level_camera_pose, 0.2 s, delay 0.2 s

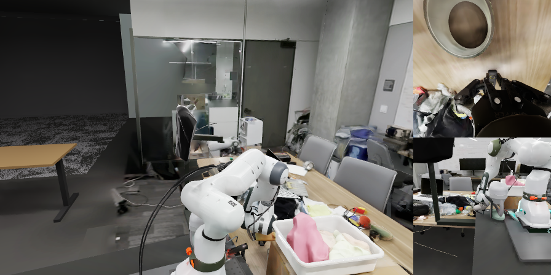R 338 1010 1173, 3 97 25, -100 2 5, 25. Camera 1029, 0 28 96, 100 0 0
R585752543503597525400502505025

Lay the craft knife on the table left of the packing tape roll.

R583752544502597525400500507042
